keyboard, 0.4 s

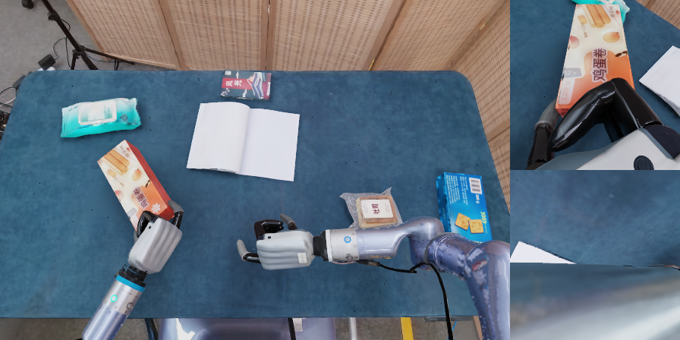R 23 701 144, -26 87 42, -86 -1 -52, 96, tips -34 69 137, -44 151 145, -40 75 88, -58 70 83, -71 71 70. L -225 729 178, -31 70 64, 77 -21 60, 81, tips 5 79 134, 18 150 147, 25 77 92, 37 78 76, 51 81 63. Camera 833, 1 93 38, 100 -1 0

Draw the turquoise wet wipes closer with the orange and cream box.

R> z7 L> a31 r48 w67 i1 q5 l12 x45
